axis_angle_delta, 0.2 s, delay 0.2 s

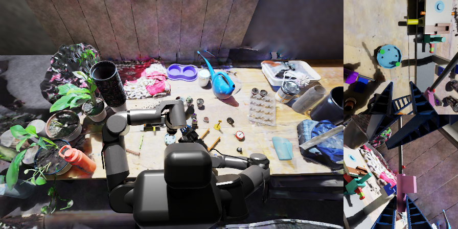R 439 -45 156, 82 57 8, 28 -51 81, 13. L 386 16 198, 22 15 -96, 97 1 23, 24. Camera -89 27 1154, 51 -2 -86, -3 -100 1

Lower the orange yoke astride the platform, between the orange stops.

right position: 2.2 -10.3 3.2; rotation: 0.93 -0.12 -0.34 10.9; gripper: 0.0
left position: 2.2 -0.3 -0.6; rotation: 0.22 -0.30 -0.93 12.3; gripper: 2.5
